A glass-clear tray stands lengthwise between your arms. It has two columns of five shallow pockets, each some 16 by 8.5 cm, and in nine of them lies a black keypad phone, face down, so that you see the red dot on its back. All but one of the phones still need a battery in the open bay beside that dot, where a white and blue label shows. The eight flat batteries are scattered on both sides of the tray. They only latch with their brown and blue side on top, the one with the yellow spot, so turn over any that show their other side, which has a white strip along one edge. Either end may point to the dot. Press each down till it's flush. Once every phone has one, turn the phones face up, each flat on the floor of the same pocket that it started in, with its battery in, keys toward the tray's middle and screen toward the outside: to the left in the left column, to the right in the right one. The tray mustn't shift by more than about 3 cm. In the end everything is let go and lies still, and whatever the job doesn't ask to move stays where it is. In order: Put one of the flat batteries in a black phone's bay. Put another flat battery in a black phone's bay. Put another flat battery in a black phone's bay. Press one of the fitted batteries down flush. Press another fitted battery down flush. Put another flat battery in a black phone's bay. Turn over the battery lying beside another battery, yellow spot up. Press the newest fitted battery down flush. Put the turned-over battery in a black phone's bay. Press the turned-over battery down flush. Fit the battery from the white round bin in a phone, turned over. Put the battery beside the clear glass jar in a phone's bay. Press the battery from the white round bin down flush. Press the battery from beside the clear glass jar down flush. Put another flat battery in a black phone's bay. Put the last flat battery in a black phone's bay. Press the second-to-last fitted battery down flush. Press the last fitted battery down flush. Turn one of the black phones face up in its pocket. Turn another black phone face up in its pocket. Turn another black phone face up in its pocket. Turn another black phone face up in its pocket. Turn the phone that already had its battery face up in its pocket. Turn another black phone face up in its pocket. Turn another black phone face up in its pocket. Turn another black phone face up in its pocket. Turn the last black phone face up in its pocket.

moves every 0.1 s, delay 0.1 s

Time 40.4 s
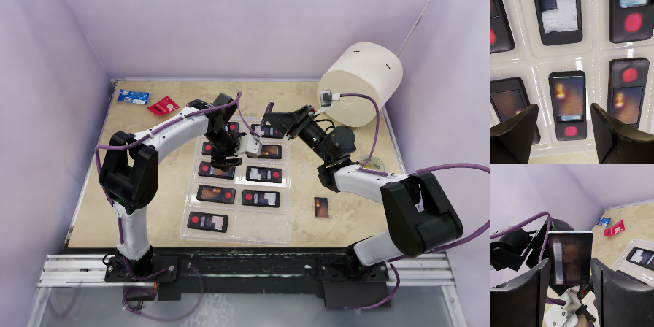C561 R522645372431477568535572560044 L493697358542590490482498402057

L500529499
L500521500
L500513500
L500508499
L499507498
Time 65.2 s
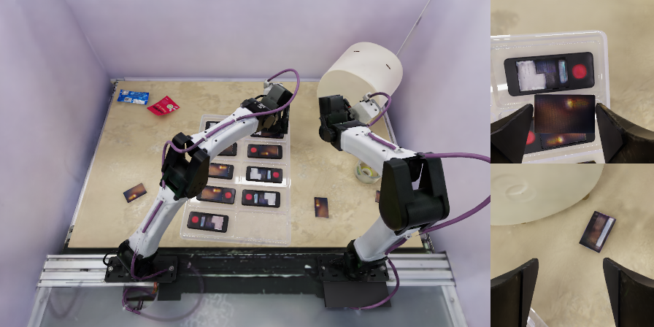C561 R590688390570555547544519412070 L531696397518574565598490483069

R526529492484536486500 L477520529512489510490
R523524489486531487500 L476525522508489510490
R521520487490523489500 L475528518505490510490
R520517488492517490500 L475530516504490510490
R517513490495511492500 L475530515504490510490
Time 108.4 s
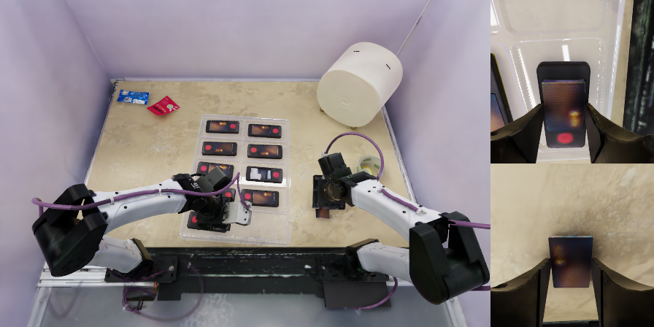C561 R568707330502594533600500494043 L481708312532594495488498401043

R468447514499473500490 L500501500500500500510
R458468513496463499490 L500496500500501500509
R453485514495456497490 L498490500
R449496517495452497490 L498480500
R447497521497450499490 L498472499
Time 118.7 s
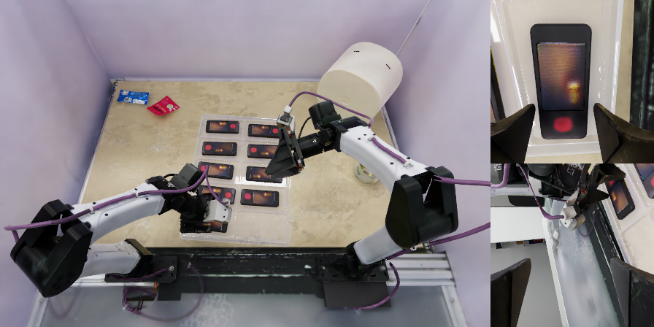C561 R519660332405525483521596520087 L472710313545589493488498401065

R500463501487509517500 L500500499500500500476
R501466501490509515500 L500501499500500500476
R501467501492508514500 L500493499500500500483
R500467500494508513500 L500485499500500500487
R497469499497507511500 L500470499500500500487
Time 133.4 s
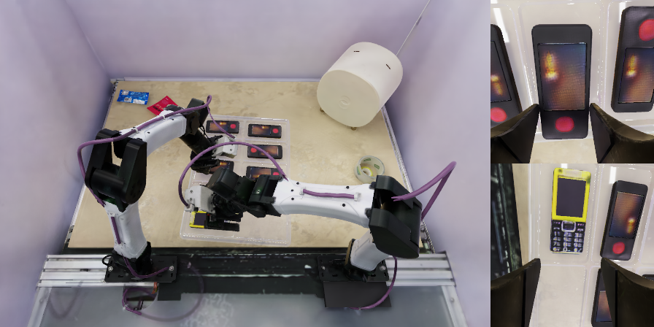C561 R489687314438578511495482598066 L476701360545589490488495401055

R514434521542470538522 L506445475479480488490
R511432519544469539516 L510444465469472483490
R511432514545467539500 L511442461462466479490
R511433509545466539500 L513437459458462477490
R513432505546465539500 L516433458457461475490
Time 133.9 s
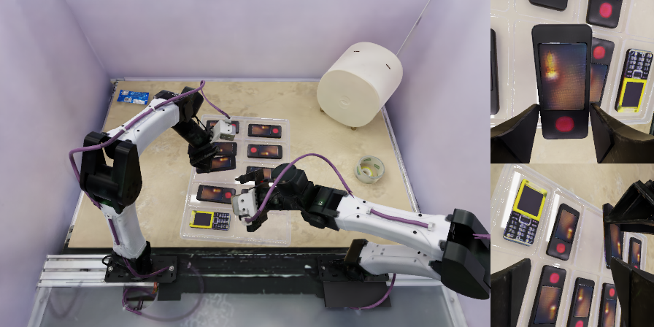C561 R500670322409538515487438577087 L479686351561577479513464408055

R513434500545465538500 L519431458457461474490
R514436495545465537500 L520433456456461474490
R509444489539469531500 L519438458455462474490
R506454486534473525500 L519441465457463474490
R500463484526480518500 L517445474463467475490
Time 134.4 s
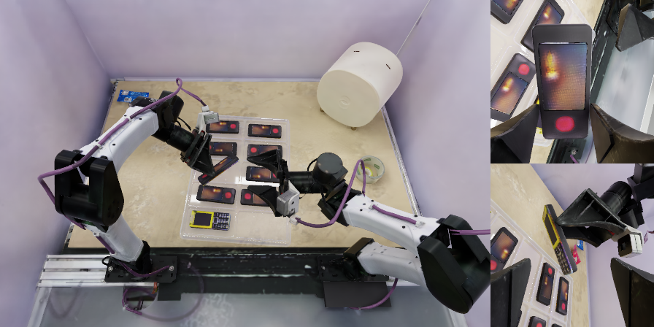C561 R506655328400498494499409542087 L484668336585550482536422449055

R497471486519486513500 L515449481467471476490
R494480491512491508500 L514452487472475478490
R492486497507496505500 L512456490474477479490
R491491500503498503500 L510458491476478480490
R492491502 L510458490477479481490
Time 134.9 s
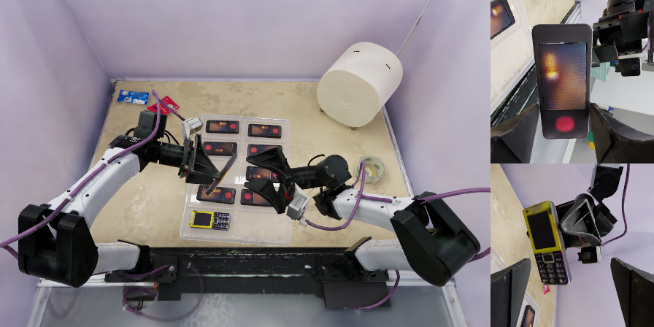C561 R505649325402490481504404527087 L487658327595530501530405494055

R493493502 L509458489478480481490
R494494503 L509459490479480482490
R495495503 L507466495483482486490
R496496503 L505473501487484489490
R496496504 L503480507493488492490
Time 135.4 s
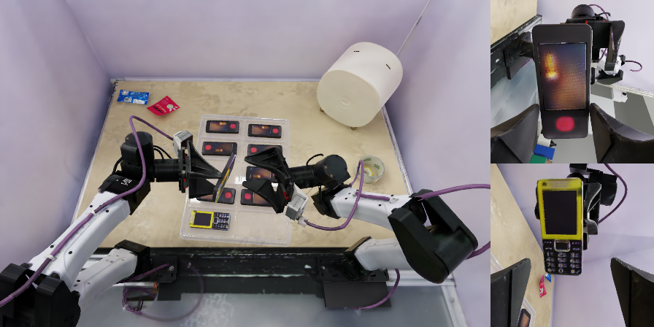C561 R504649324403489479505404526087 L490647321598517514513404524055

R496496504 L501489508497491495490
R496497504 L500493507500494496490
R498499503 L500495505502496497490
R499501503 L500495504504497497490
R500502503 L499495504505497498490
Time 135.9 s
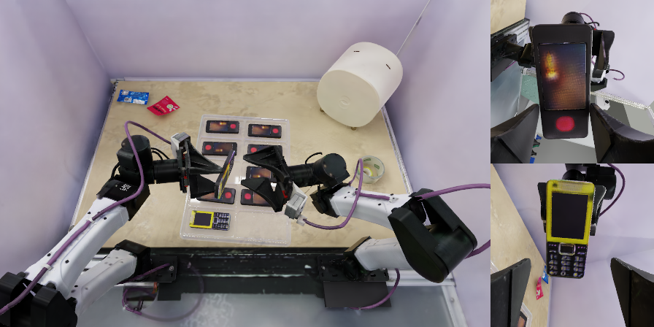C561 R503647325403489479506404526087 L490646323597515519509405531055

R500502502 L499495503505498498490
L499494502505498498490
L500495501504499499490
L500498501
hold
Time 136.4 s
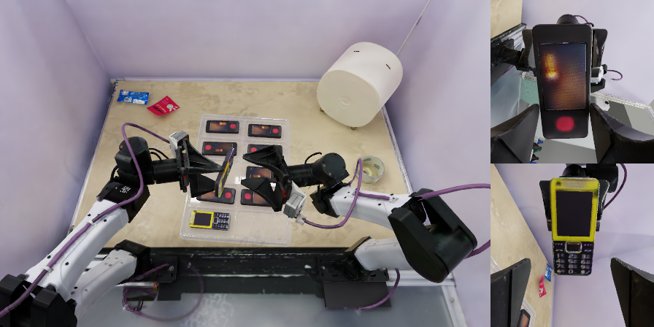C561 R503648325403489480505404527087 L490644323597513521507404527055

hold
hold
R495498502500498501500
R490496504499497502500
R485496506499497502500
R482496504500497502500
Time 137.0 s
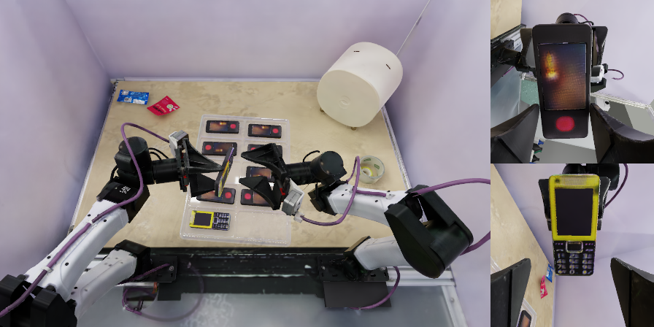C561 R500648327403489479505405530087 L490644323597513521507404527055

R483494502502498502500
R484494502502499502500
R488497503
R491500503
R495502503
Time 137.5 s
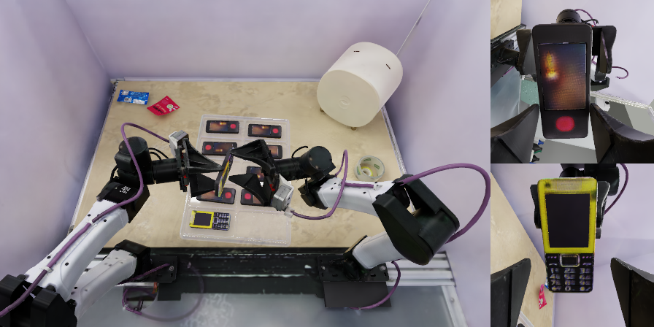C561 R495646328404487477505405530087 L490644323597513521507404527055

R496501502
R498501502
R498501501
R499502501
R499501501
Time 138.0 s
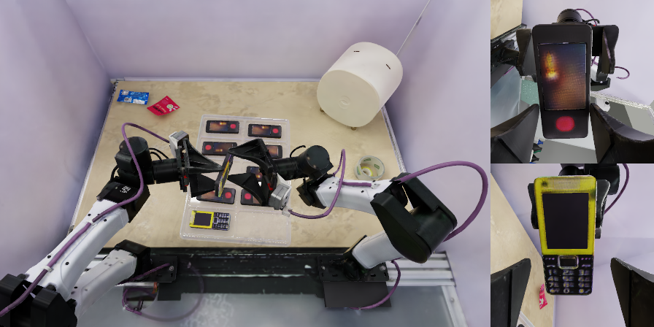C561 R494646328404487477505405530087 L490645323597513521507404528055

hold
hold
hold
hold
hold
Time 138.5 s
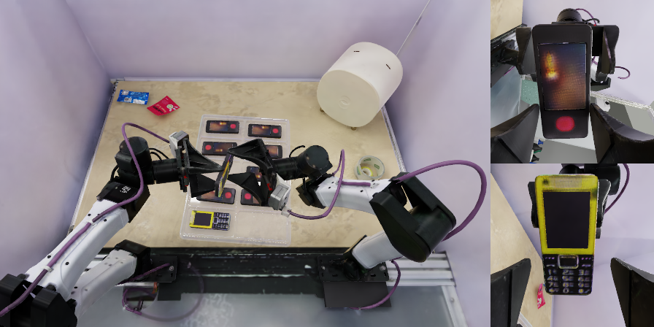C561 R494647328403487477506404529087 L490645323597513521507404528055

hold
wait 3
R500501500500500500460
R500502500500500500460 L500500500
R500503500500500500465 L500501500
R500501499501500501487 L500503500
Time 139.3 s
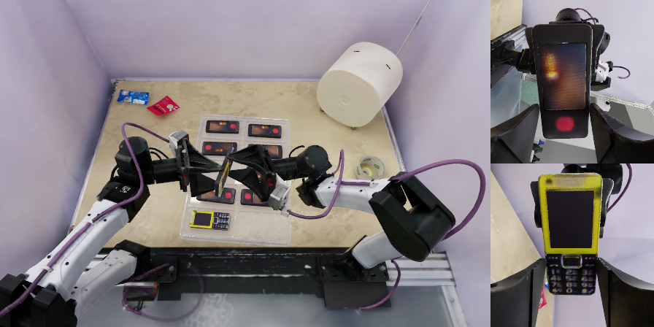C561 R494647329403488477505404529055 L490645323597513521507404527055

R500502500501500501487 L500503500
R500503500501500501487 L500504500
R501503499 L500504499499500499527
R501503499 L500504499499500499527
R504502497 L495504500499500499523
